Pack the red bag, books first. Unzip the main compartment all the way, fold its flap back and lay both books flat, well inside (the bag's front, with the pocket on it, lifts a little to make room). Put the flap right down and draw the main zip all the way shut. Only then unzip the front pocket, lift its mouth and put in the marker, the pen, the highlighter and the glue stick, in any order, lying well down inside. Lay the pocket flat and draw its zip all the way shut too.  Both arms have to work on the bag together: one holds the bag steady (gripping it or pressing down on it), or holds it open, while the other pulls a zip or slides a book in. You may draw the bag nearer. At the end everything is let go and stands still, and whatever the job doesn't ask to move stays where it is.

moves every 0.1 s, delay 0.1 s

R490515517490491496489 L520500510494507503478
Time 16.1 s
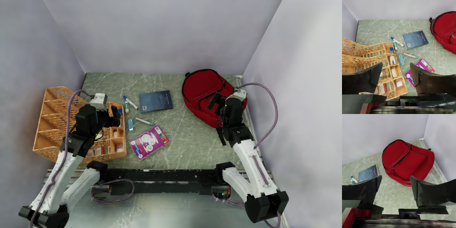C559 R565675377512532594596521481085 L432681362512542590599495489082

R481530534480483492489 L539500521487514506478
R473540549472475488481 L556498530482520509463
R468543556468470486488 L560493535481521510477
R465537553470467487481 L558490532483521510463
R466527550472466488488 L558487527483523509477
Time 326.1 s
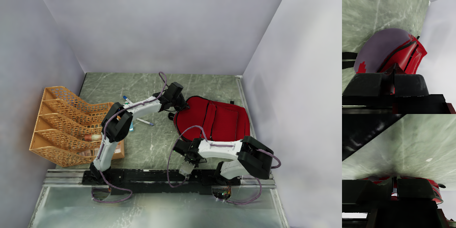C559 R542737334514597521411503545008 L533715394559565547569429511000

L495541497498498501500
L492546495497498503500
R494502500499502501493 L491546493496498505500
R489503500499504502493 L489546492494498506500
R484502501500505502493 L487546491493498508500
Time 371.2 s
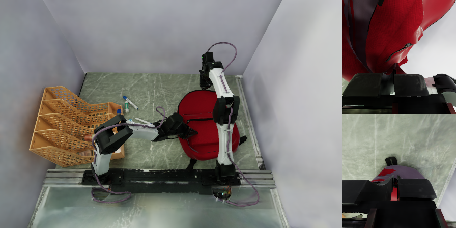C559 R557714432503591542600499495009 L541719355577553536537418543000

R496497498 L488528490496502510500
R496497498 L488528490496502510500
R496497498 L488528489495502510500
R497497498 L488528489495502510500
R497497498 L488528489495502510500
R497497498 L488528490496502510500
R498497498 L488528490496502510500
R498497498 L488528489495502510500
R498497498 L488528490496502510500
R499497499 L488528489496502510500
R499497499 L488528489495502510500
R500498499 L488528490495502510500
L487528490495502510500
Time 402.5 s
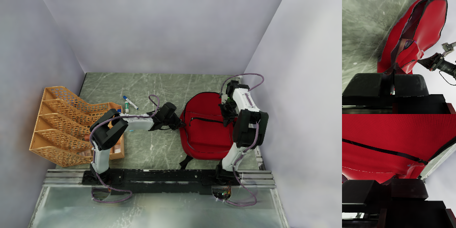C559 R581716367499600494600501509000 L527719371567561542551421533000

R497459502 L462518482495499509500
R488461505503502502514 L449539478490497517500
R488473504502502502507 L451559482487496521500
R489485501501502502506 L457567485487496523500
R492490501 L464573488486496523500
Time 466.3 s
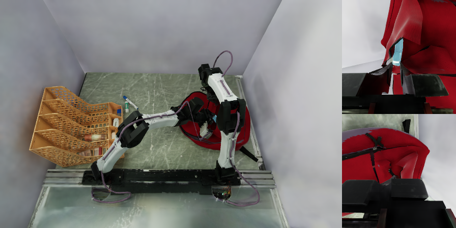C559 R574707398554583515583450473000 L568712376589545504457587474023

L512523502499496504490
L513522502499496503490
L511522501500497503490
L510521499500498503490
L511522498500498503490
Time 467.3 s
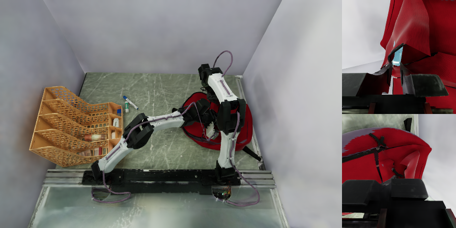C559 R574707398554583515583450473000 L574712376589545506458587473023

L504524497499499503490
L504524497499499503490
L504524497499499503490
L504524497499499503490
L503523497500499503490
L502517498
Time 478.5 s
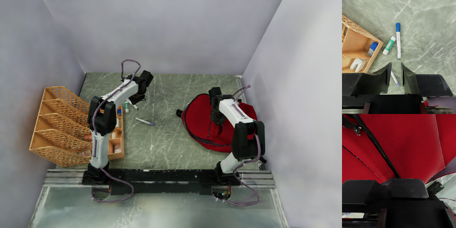C559 R574720369540590516565484426000 L450721406456581538572506570028

L491495509507496504500
L489496504505496505500
L488496501504496506500
L488497500503497506500
L490498498501498505500
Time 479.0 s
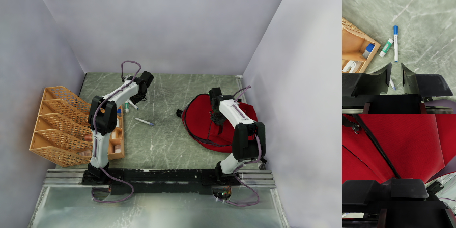C559 R574720369540590516565485426000 L449721409453578541569503572028

L494497499501499503500
L497496499
L498497499
L499498499
L501497500
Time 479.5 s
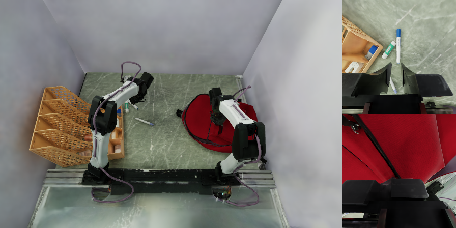C559 R574720369540590516565485426000 L447721409451577541569505573028

L501496500
L502496500
L502496500
L502497500
L501497500
L501498500
hold
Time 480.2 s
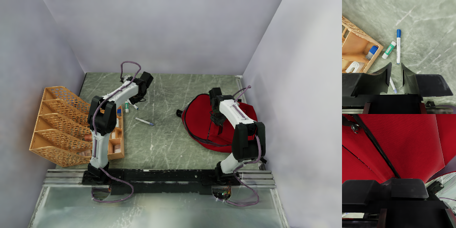C559 R574720369540590516565485425000 L447720409451577542569504573028

hold
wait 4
R501498500503506495500 L503513498
R501496498507511490500 L506524497
R502494496509516485500 L508534495
R505493494510518480500 L511537496
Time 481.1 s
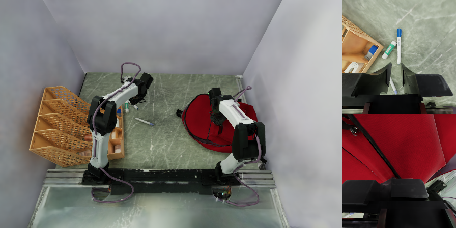C559 R573719368547587515556485419000 L447725407451577541568505573028

R506494493512518478500 L511535499
R508495494513518477500 L510535501
R510497494513518476500 L509536501
R511499493513518475500 L507539500
R514503493510516476500 L506535499
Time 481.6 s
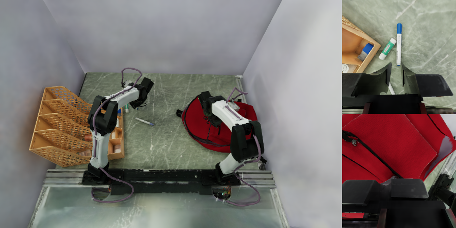C559 R574717367567573515534488407000 L448732408452576543568502573028

R517503492508513477500 L505529498
R523504494505510480500 L505522498
R528505495502507481500 L505519498
R530505500499503484500 L505519497497501501471
R530505506497501486500 L504519496496501501471
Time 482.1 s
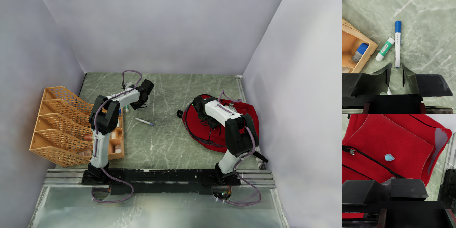C559 R577719366577563511521492403000 L448733408452576544568501573018

R530504512497500489500 L504518496496501501482
R529503517497498490500 L502516494496500501500
R525502521497496491500 L501516494495500501500
R523501525498496492500 L501516493495500500500
R519501528498496492500 L501516493495500500500
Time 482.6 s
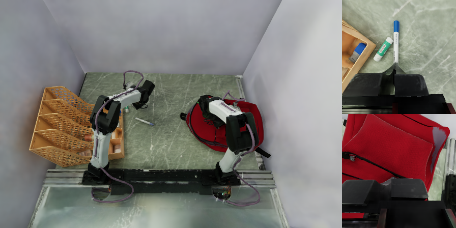C559 R585720369579561508518489402000 L449734409451575545568501573000

R516500530500496493500 L501516493495500500500
R512500530501497494500 L501516493494500500500
R508500524501497495500 L500516493494500500500
R506500521501497495500 L500516493494501500500
R505500520501497496500 L500516493494501500500
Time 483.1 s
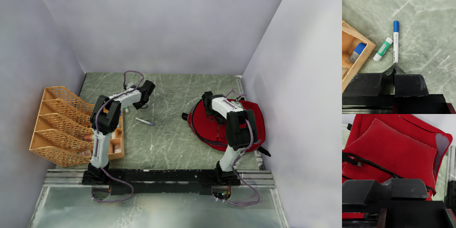C559 R589720375581558508519487403000 L449734409451575545568500573000

R505500521501497496500 L501516492494501500500
R505500522501498497500 L501516492494501500500
R505500521501498497500 L501516492494501500500
R503500519501498497500 L501516493494501500500
R502501516501498497500 L501516493494501500500
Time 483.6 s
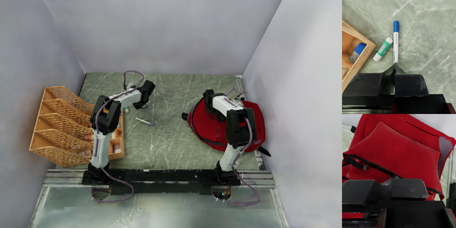C559 R591720378581558508519487403000 L449734409451575545568500573000

R501501513501498497500 L501516493494501500500
R501501512501498497500 L501516493494501500500
R501500512501498497500 L501516493494501500500
R501501512501498497500 L500516493494501500500
R501501510501498497500 L500516493494501500500
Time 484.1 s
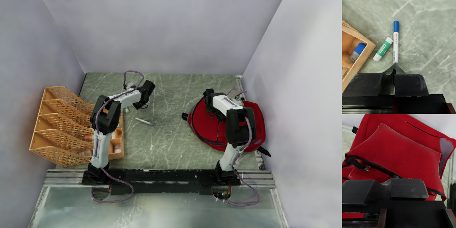C559 R591720379582557509520487403000 L449734409451575545568500573000

R500501507 L500516493494501500500
R499501504 L501516492494501500500
R498501502 L501516492494501500500
R498501501 L501516492494501500500
L501516493494501500500
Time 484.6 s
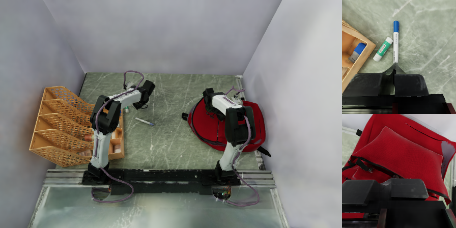C559 R592720381583555510520487403000 L449734409451575545568500573000

L501516493494501500500
R493494499 L501510493494501500500
R488488499 L502505494494501500500
R483479496500501504500 L502502494494501500517
R479474491499502506500 L502499494494500500517
R479471483497503511500 L501499494495500499538
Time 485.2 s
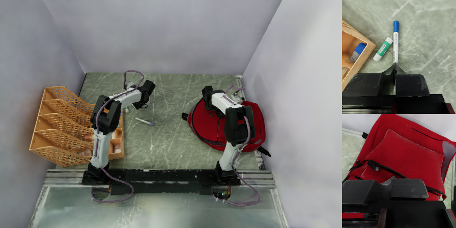C559 R589716384582556512520491403000 L449734409451575544568502573015

R479468478497504514500 L501498495496500499524
R481468468497508521514 L502495498498500499516
R482466460499511527507 L502494500
R484469450500514534509 L503494501
R486474443500517538500 L503495502
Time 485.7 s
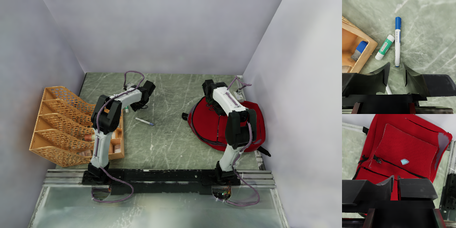C559 R582705377565576507513497401008 L449735407450576541568505573038

R487479440499519541509 L503499502
R483485440499518542507 L502505501
R479497440498516543513 L501510500
R477507440497513545509 L500513500
R475518441498510546515 L500513500
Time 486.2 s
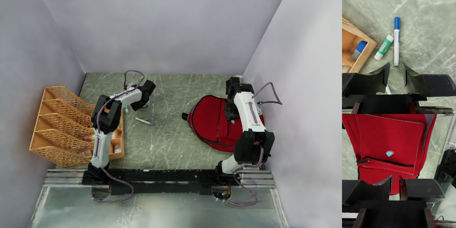C559 R583699360526597501487504401025 L449735408451577541568505573038

R473523447500508547510 L501512500
R473518463501503535507 L500511499
R474508482503499524500 L499510498
R478500496504495514500 L499509497
R482500496503496509500 L499508498
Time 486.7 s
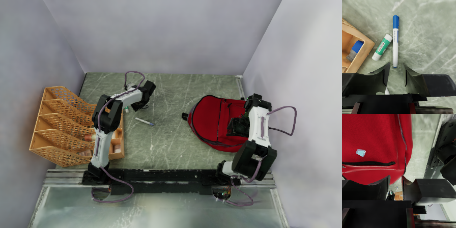C559 R580704351496600501478500402033 L449736408451577541568504573038

R485501494501497507500 L499507498
R487501492500498505500 L499506498
R490501492499499504500 L499504498
R493500494 L499504499
R495500496 L499504499
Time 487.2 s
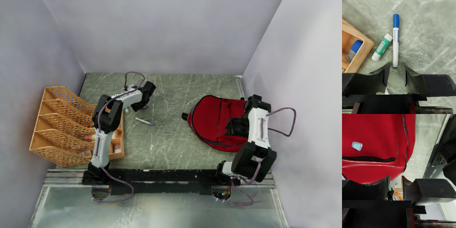C559 R578704350491600503480501402033 L449737408451577541568504573038

R497501496 L499504498
R498501496 L500503498
R500501497 L500503498
R500500498 L500503498
L500504498
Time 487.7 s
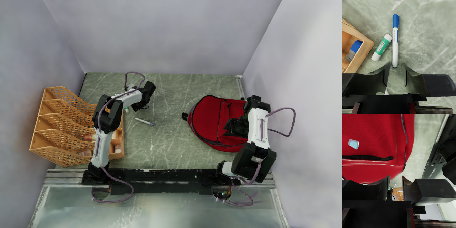C559 R577704349490599502480500402033 L449737408451576542568504573038

L500504498
L500504498
L500503498
L500504498
R502511500 L499503497499501500492
R503522499 L498503497499501500492
R503532499 L498503496499501500485
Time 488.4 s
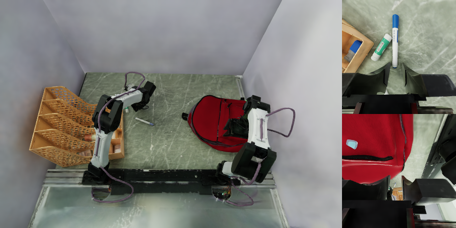C559 R576708347489599499481496402033 L450737409452576543568502573030

R505532503 L498502494498501500491
R507524508505500498500 L498503493497501500493
R508519510506500498500 L496502491496501501491
R508516510505500498500 L496502490496501501491
R507515509504500498500 L496502490495501501493
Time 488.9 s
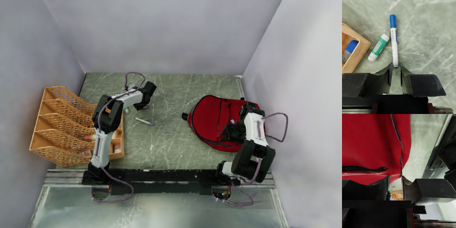C559 R575717347489599499481497402033 L451737409452576545568500573015

R507511508504500498500 L496502491495501501500
R506511507503500499500 L496502491495501501485
R506511506 L496502491495501501485
R505514505 L496502492496500501486
R505516505 L497502492496500501486
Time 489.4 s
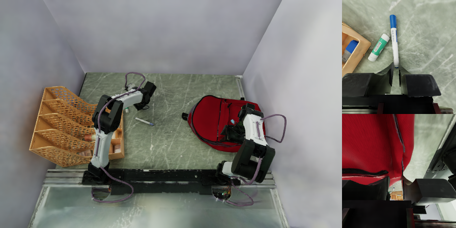C559 R576719347489599500482498402033 L451737409452575545569500573014

R505517505 L497502492496500501486
R505511505 L497502492496500501490
R505509504 L497502492496500501490
R505509504501501499480 L497502492496500501490
R505508504501501499480 L497502492496500501490
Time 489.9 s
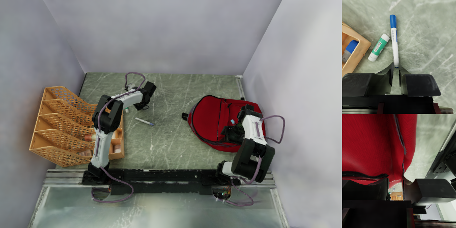C559 R576720349490599503482501402021 L451737409452575545569500573014

R505508503500501499485 L497502492496500501490
R504508496497501500500 L497502492496500501490
R504508496497501500500 L497502492496500501490
R503507496 L497502492496500501490
R503507496497500499500 L497502492496500501490
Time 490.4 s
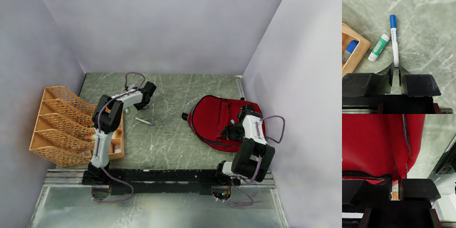C559 R576721350489599504481502402013 L451737409452575545569500573014

R504507496497500498487 L496502492496500501490
R504507496497500498487 L497502492496500501490
R503507494496500499493 L497502492496500501490
R503507491495500499500 L497502492496500501490
R503507491495501499500 L497502492496500501490
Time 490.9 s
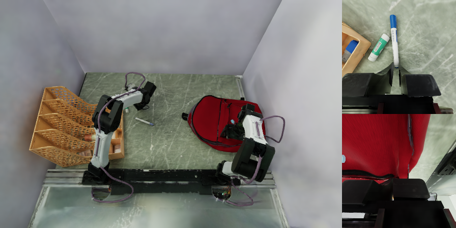C559 R576721351489599506482504402002 L451737409452576545569500573014

R503507491495501499500 L497502492496500501490
R502507491495501499499 L497502492496500501490
R502507491495501499499 L497502492496500501490
R503507491495501499499 L497502492496500501490
R503507491495501499499 L497502492496500501490
R503507491495501499499 L497502492496500501490
R502507491495501499499 L497502492496500501490
R502507491495501499499 L497502492496500501490
R503507491495501499499 L497502492496500501490
R503507491495501499499 L497502492496500501490
R503507491495501499499 L497502492496500501490
R499505494495501499499 L497489492496500501490
R496503497495501499499 L497475492496500501490
R493502499495501499499 L497453493496500501490
R490501502495501499499 L499432498
R483501503495501499499 L506419500504506499490
R476500503496501501500 L511413499508511500490
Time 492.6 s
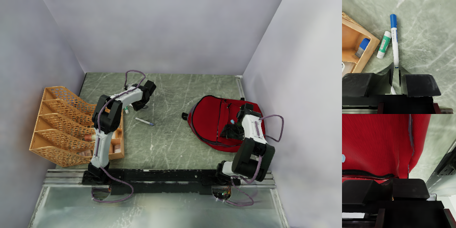C559 R575721351491600504483503402001 L450730405451579537569510572014

R471500504497501502500 L518424489508525502490
R468500503498500503500 L525437485508536504490
R466500503498498503500 L531452480508545506490
R465500502499497503500 L535459482509548506490
R464500501499497504500 L539458488512550505490
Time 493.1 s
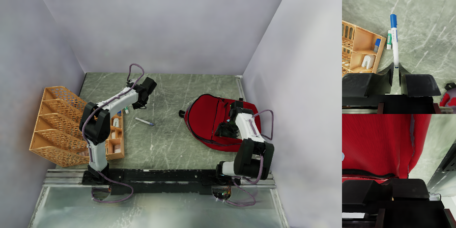C559 R567721353494600503480502402001 L454714392465578551591516539014

R463500501499497505500 L542456492513550504490
R462500501498496505500 L543454491514551503490
R461500501498496506500 L544453490513551502490
R464500500498496506500 L544454488513551502490
R466500500498497506500 L545454486512551502490
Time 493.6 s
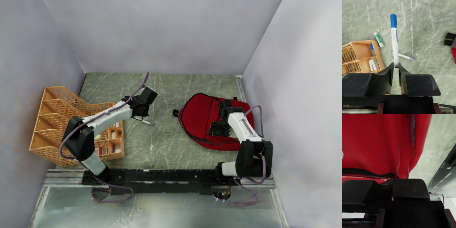C559 R558721355495600504482503402001 L465707380497576564595522479014

R469500500498497506500 L546456484512551502490
R470500500498497506500 L546457482511552501490
R474500500497497507500 L536463492510538499490
R479500499497496507500 L526469501510524496490
R482500499497496507500 L518474508509511495490
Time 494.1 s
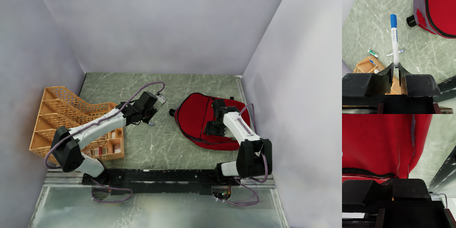C559 R553721355495600504481503402001 L476700371526577558569527433014

R483500499498496507500 L514476510509505494490
R483500498498496507500 L512475511509502493490
R483500498498496507500 L512476511509501493490
R483500499498496507500 L512476511509501492490
R483500498498496506500 L511478510508500493490
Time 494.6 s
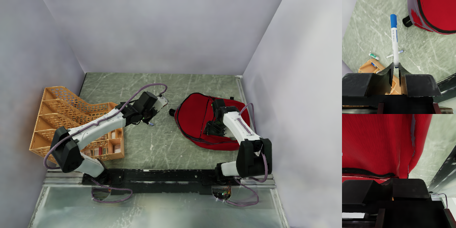C559 R553721355495600504481503402001 L477698372530574560567528432014

R483500498498496506500 L508482509506500494490
R483500499498496507500 L505488506503500496490
R483500499498496507500 L503493504
R483500498498496506500 L502497501
R483500498498496506500
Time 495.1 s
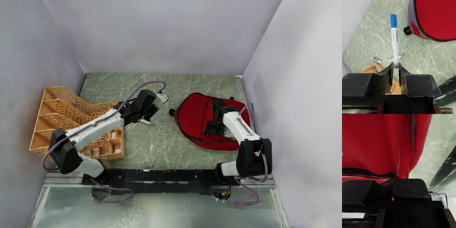C559 R553721355495600504480503402001 L479694374533570563568528433014

R483500498498496506500 L500502499
R483500499498495507500 L499502499
R483500498498495506500 L499503499
R483500498498495506500 L499502499
R483500499498495506500 L499502499
R484500498498495507500 L499502499
R484500499498495507500 L499502499
R484500498498495506500 L499502499
R483500498498495506500 L499502499
R483500498498495506500 L499502499
R484500498498495507500 L499502499
R484500498498495506500 L499502499
R483500498498495506500
R483500498498495507500
R484500499498495507500
R483500498498495506500
R487500499498492506500
R491500499498488506500
R494499499498485506500
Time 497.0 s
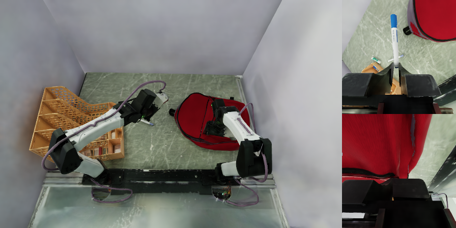C559 R553721355495600504481503402002 L479694373533570563568528432014

R498499499498482506500
R501499499498480505499
R504498499498479504499
R507498499499479502499
R510498499500478501498
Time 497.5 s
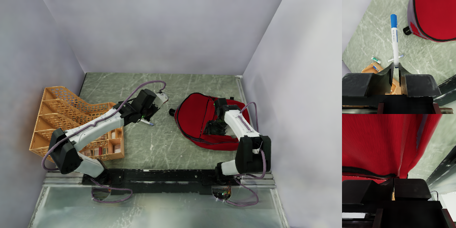C559 R554721355488599500493500400004 L479694373533570563568528432014

R508498499500482500498
R506498500500485499498
R503498500500490499514
R503499501500494498510
R503499501500496498524
